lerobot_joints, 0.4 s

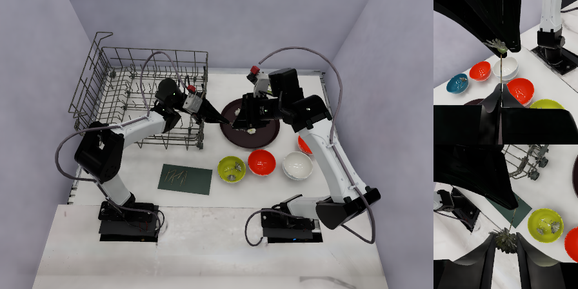R joints 28 74 91 -62 -26 16, 219 -88 329, 35 69 -64, 50 -71 -50, 27. L joints -33 97 63 51 80 2, 245 -49 299, -39 -92 6, -88 35 -33, 0. Camera -199 -21 976, 47 0 -88, 4 -100 2
{"right_j1.pos": 27.9, "right_j2.pos": 74.3, "right_j3.pos": 91.3, "right_j4.pos": -61.7, "right_j5.pos": -26.2, "right_j6.pos": 16.3, "right_grip.pos": 30, "left_j1.pos": -32.6, "left_j2.pos": 96.9, "left_j3.pos": 63.0, "left_j4.pos": 51.1, "left_j5.pos": 80.1, "left_j6.pos": 2.1, "left_grip.pos": 0}

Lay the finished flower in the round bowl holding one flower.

{"right_j1.pos": 27.9, "right_j2.pos": 77.0, "right_j3.pos": 92.2, "right_j4.pos": -61.9, "right_j5.pos": -26.0, "right_j6.pos": 16.1, "right_grip.pos": 24, "left_j1.pos": -32.6, "left_j2.pos": 96.9, "left_j3.pos": 63.0, "left_j4.pos": 51.1, "left_j5.pos": 80.1, "left_j6.pos": 2.1, "left_grip.pos": 0}
